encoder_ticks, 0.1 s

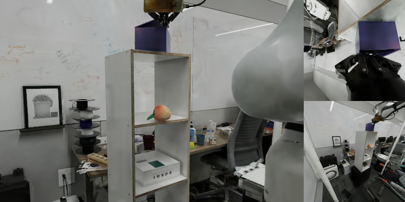R joints -11 -18 5 -116 -42 141 56, 612 -139 412, 63 -51 -58, 64 77 2, 5. Camera -154 366 184, 86 -49 -10, -50 -87 0
1918,1841,2100,726,1574,3652,2682,5

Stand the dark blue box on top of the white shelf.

1901,1862,2113,723,1528,3657,2725,0
